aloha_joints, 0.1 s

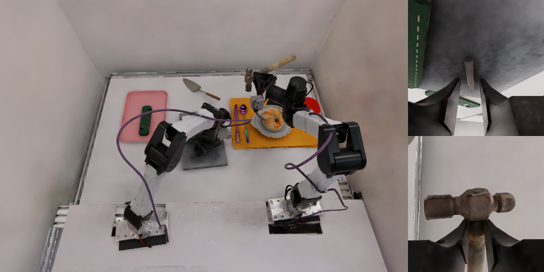R joints 0 94 51 38 -46 -90, 477 -203 273, 68 73 -6, 9 0 100, 19. L joints -46 133 104 -67 -3 18, 285 50 36, -5 12 -99, -90 -44 -1, 28. Camera -148 63 954, 49 -4 -87, -11 -99 -2
[-0.801, 2.318, 1.817, -1.178, -0.061, 0.321, 0.30, -0.001, 1.643, 0.896, 0.666, -0.809, -1.566, 0.21]

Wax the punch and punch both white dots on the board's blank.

[-0.800, 2.285, 1.886, -1.278, -0.056, 0.326, 0.31, -0.001, 1.643, 0.896, 0.666, -0.809, -1.566, 0.00]
